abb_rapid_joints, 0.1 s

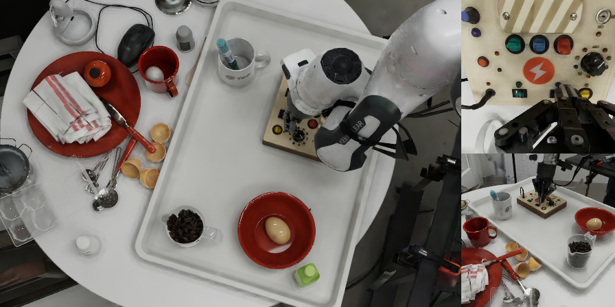R joints -19 44 3 -128 -3 184 -16, 535 -128 57, 20 0 -98, -4 100 -1, 0. Camera 485 363 1427, 10 -26 -96, -94 -35 0
MoveAbsJ [-18.5,43.6,3.2,-128.1,-2.7,183.5,-16.0], vmax, fine, tool0;
g_MoveTo 0.0;

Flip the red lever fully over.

MoveAbsJ [-22.7,40.5,5.1,-132.7,-3.7,184.3,-18.1], vmax, fine, tool0;
g_MoveTo 0.3;
